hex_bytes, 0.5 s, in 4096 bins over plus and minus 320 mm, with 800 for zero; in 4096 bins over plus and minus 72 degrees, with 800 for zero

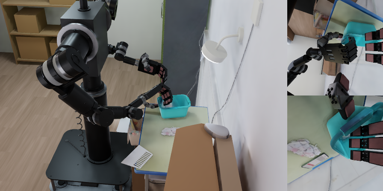R 122 1249 1713, 21 72 66, 96 -29 0, 44, tips -22 93 160, -31 136 164, -36 156 139, -33 177 114. L 59 1089 1859, 49 -57 -66, -51 -80 32, 94, tips -29 -94 162, 12 -193 195, 8 -217 170, 4 -236 141. Camera 1334, 0 56 83, 100 0 0

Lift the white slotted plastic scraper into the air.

8BC80070B80080080099A7F87FC80580881481280282181D80881D81780080080080080080039B800800800800800800800800800800800800
